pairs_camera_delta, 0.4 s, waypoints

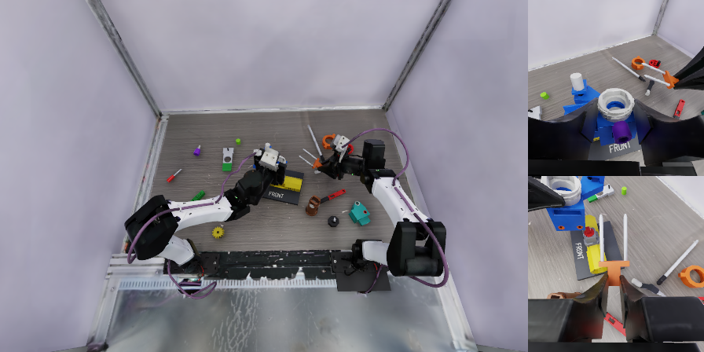R 213 -36 915, -81 -22 55, 49 -77 41, 18. L 49 -50 881, 48 -74 48, 88 39 -27, 54. Camera 956, -3 -49 -87

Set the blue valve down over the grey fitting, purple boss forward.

R: position x=+0 y=+0 z=+0 rotation rx=+0.0 ry=-0.1 rz=+0.0 grip=-18 | L: position x=+3 y=-11 z=-9 rotation rx=+11.2 ry=+5.4 rz=-4.7 grip=-41
